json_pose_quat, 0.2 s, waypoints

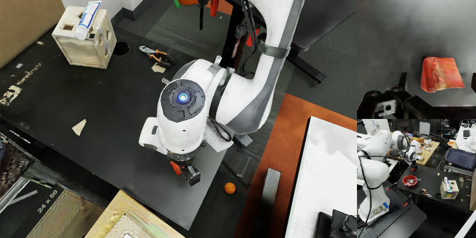R 638 270 17, 0 -1 -100, 19 98 0, 86. Camera 766 409 653, -30 -35 -89, -76 66 0
{"arm": {"position": [0.638, 0.270, 0.017], "rotation": [0.001, 0.095, 0.995, -0.003], "gripper": 0.086}}

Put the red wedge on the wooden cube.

{"arm": {"position": [0.638, 0.270, 0.018], "rotation": [0.000, 0.095, 0.995, -0.003], "gripper": 0.046}}
